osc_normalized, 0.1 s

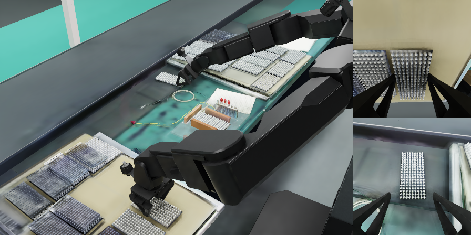R 655 -222 19, 64 4 -77, 6 -100 -1, 93. L 370 455 52, -2 -1 -100, -12 -99 1, 67. Camera -34 1019 892, 40 -69 -61, -86 -50 0

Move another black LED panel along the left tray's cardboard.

[0.012, 0.003, -0.013, 0.000, 0.000, 0.000, -0.89, -0.002, -0.002, -0.011, 0.000, 0.000, 0.000, -0.12]
